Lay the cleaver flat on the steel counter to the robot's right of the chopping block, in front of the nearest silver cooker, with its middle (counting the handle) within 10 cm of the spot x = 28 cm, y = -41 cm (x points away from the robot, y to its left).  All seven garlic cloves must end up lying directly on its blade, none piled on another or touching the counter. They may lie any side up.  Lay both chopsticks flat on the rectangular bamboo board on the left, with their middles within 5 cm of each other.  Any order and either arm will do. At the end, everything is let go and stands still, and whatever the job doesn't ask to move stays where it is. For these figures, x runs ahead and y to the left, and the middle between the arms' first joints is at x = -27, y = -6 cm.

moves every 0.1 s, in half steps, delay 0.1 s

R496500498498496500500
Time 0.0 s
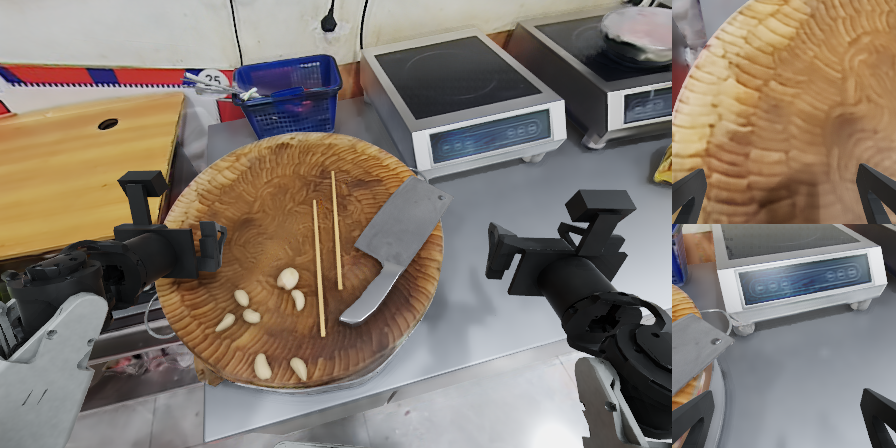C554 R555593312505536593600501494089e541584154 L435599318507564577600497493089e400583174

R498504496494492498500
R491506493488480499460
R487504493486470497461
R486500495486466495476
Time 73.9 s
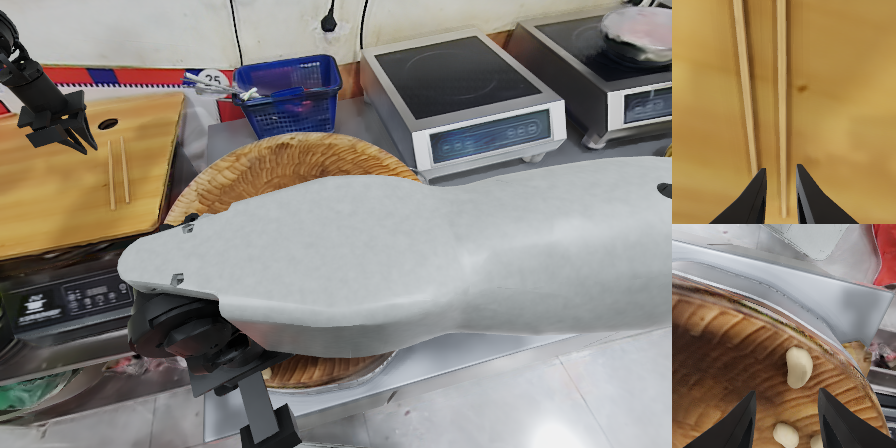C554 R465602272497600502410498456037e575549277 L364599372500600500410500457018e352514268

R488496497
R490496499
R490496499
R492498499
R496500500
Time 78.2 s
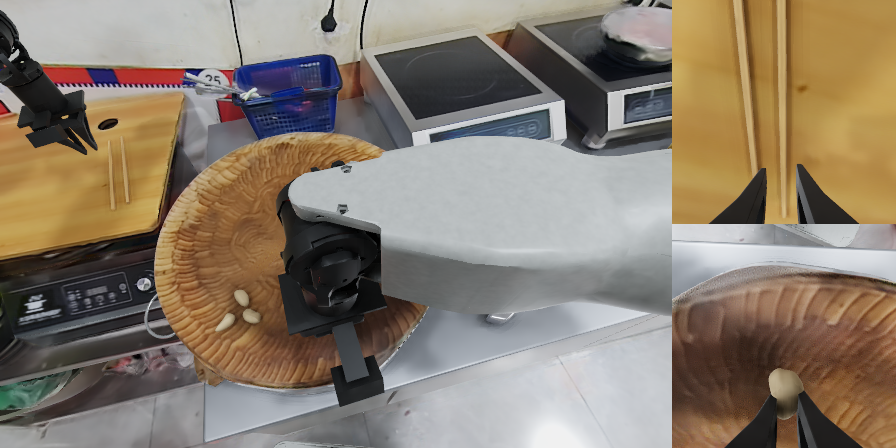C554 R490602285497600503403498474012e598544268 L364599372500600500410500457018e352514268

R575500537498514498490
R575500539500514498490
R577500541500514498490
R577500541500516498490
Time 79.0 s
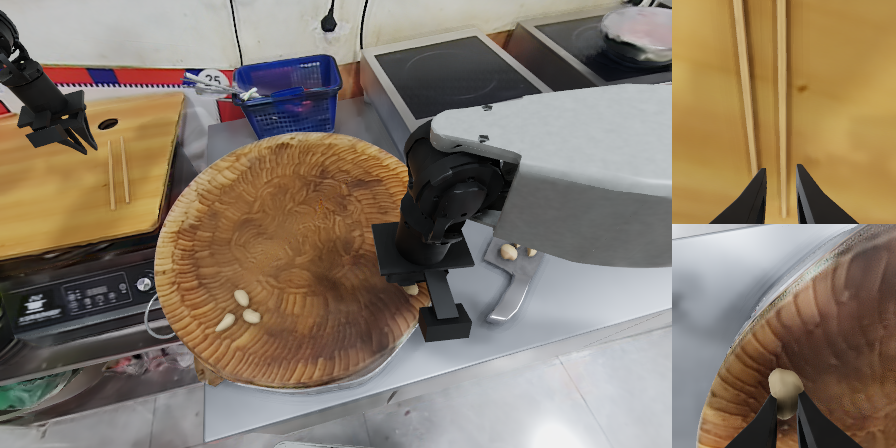C554 R517602298499600502400499493012e617534256 L364599372500600500410500457018e352514268

R577500539500514498490
R579500540500516498490
R577502539500516498490
R579504538500516498490
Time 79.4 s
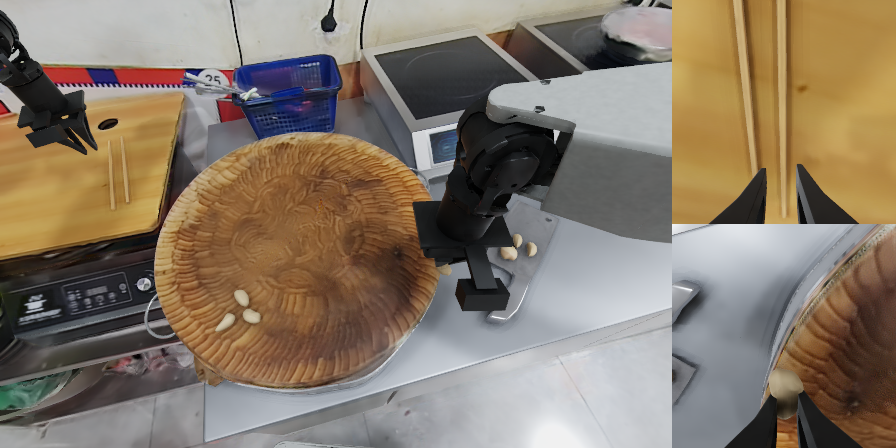C554 R530602305500600501400500502012e623530251 L364599372500600500410500457018e352514268

R577510539500514498490
R577512539500514498490
R575516537500516498490
R575520535500516500490e514502473
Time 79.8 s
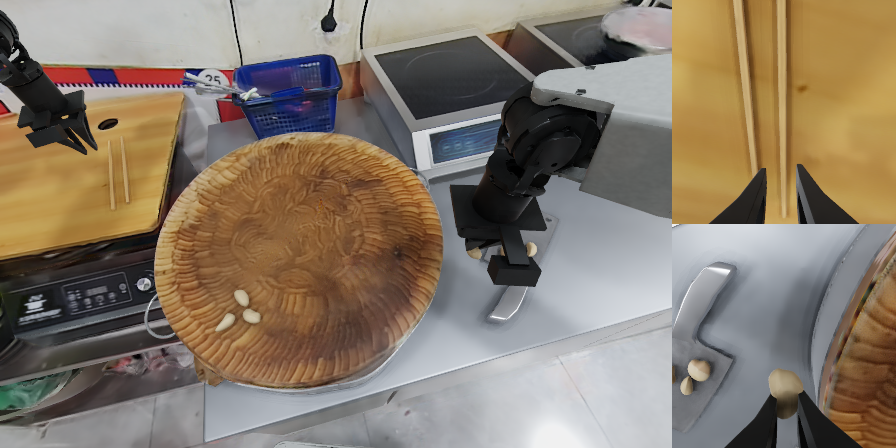C554 R543605312500600501401500511012e626527247 L364599372500600500410500457018e352514268

R573526533498514500490e512506475
R572536527496514498490
R572546521496514496490
R568542523498514498490
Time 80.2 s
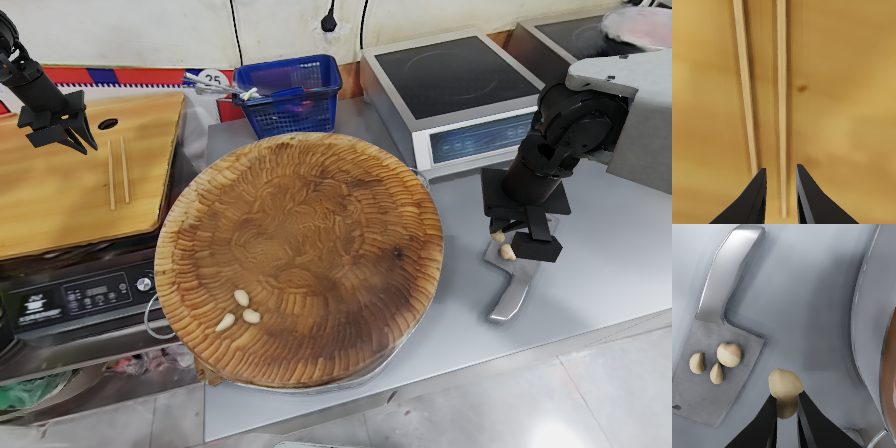C554 R555609320499600500402499521012e628527244 L364599372500600500410500457018e352514268

R570538527500512498490
R570538527500508498490
R570540527
R570540527
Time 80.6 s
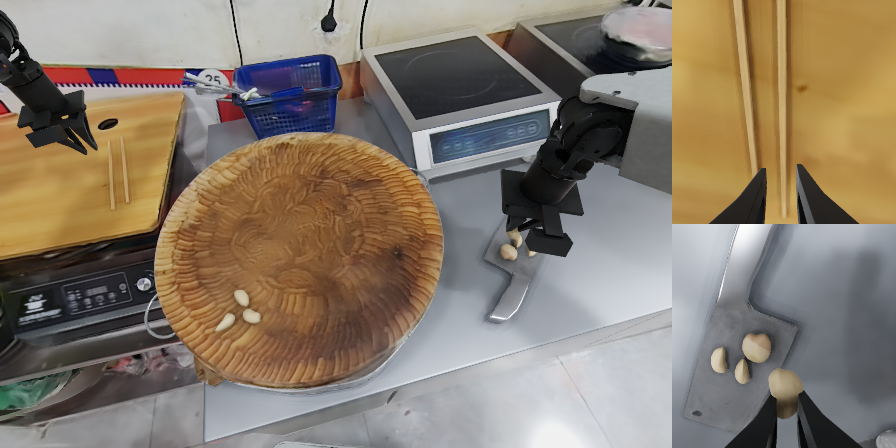C554 R566616326499600500403499526012e628528243 L364599372500600500410500457018e352514268

R570540527
R568540527
R562540526
R558540524
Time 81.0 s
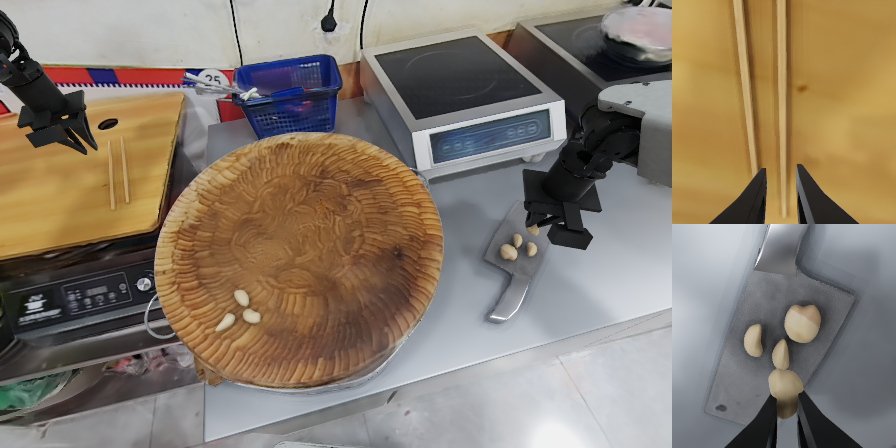C554 R580623332500600501404500527012e628529243 L364599372500600500410500457018e352514268

R541542519
R527544516
R511546509
R502546504
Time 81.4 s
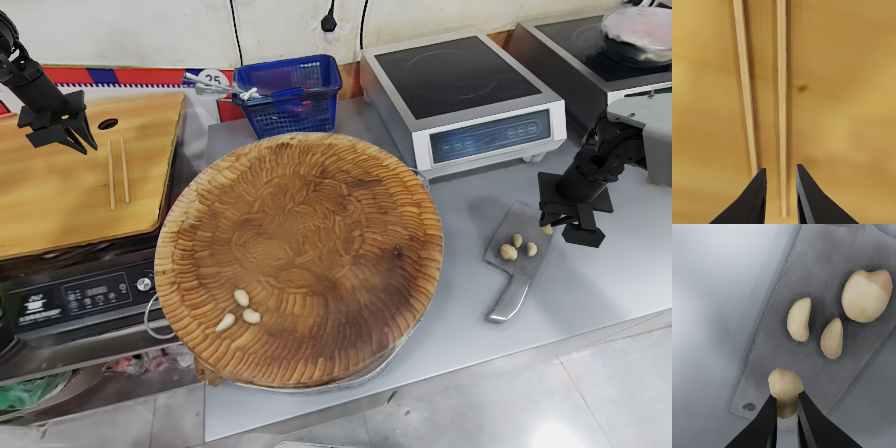C554 R589630336501600501404500528012e627531244 L364599372500600500410500457018e352514268

R496538498
R494532498e491500517
R494522498e495494516
R496510506
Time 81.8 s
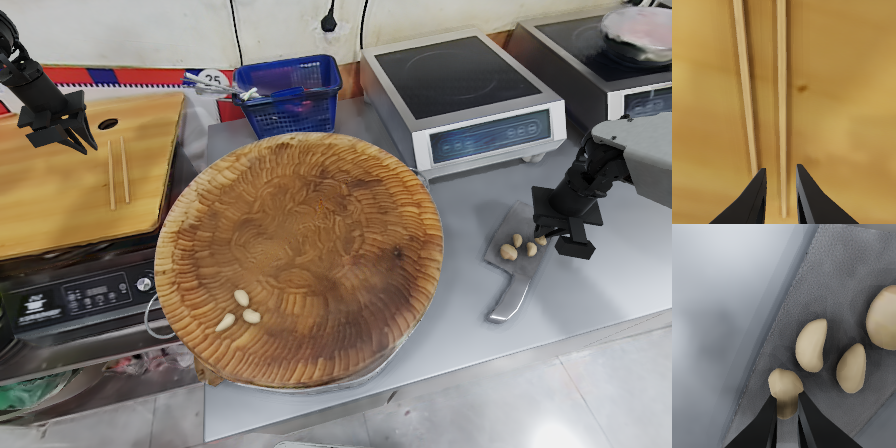C554 R589637333501600498404501526012e625532245 L364599372500600500410500457018e352514268

R495492518502500502517
R493496513502500502517
R494500506502500500514
R492500503
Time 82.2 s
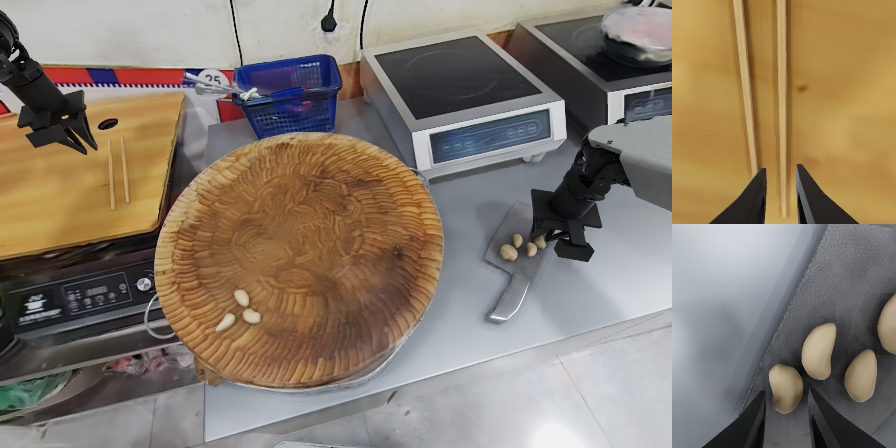C554 R589638334501600499404501527027e625532246 L364599372500600500410500457018e352514268

R494490502
R494482502
R494454502e514472501
R494430504e520462497
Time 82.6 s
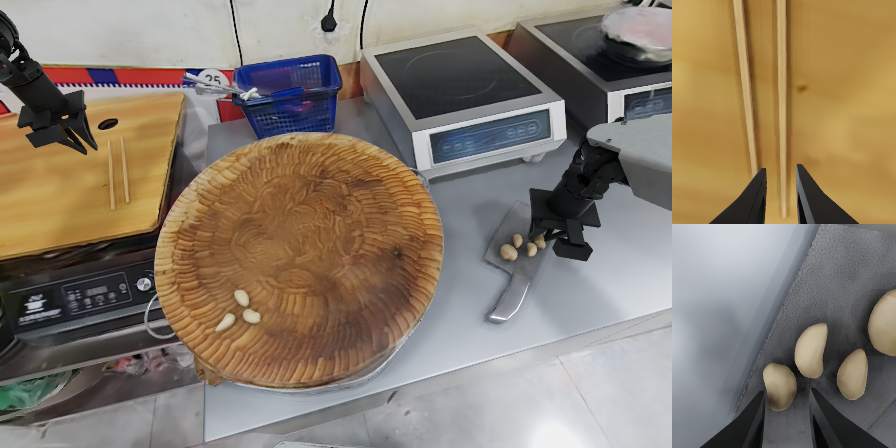C554 R586635334500600498403501526027e626530246 L364599372500600500410500457018e352514268

R495420512
R501432508
R502464500
R504486498
